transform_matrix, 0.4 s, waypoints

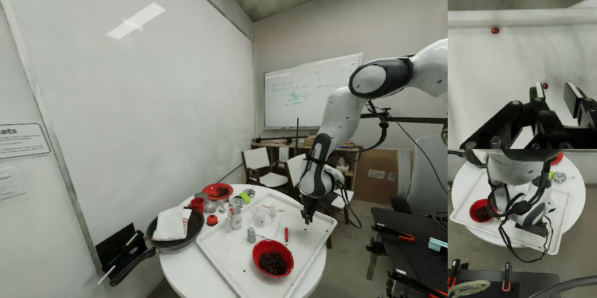R 424 -222 68, -3 1 -100, 34 94 0, 25. Camera 403 562 654, 53 -81 -24, -84 -53 -7
matrix: -0.938 0.345 -0.034 0.424 0.345 0.939 0.008 -0.222 0.035 -0.005 -0.999 0.068; gripper: 0.025

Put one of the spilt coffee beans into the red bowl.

matrix: -0.949 0.314 -0.002 0.435 0.314 0.949 0.007 -0.228 0.004 0.006 -1.000 0.056
